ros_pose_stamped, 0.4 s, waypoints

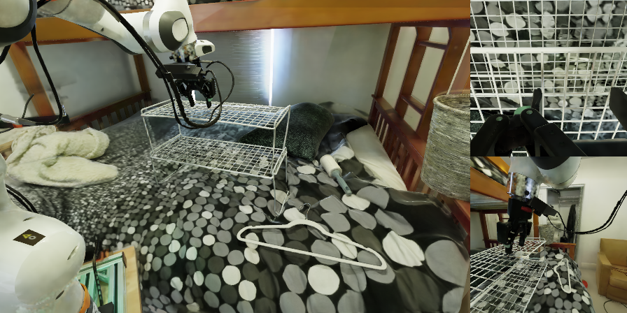R 442 442 390, 18 17 -97, -70 72 0, 66. Camera 238 -361 626, 33 81 -49, 91 -40 -5
pose: {position: {x: 0.4419, y: 0.4419, z: 0.3901}, orientation: {x: -0.374, y: 0.919, z: 0.046, w: 0.119}}
gripper: {position: 0.0658}

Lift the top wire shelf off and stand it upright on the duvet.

pose: {position: {x: 0.4503, y: 0.4443, z: 0.3619}, orientation: {x: -0.363, y: 0.923, z: 0.047, w: 0.121}}
gripper: {position: 0.0663}
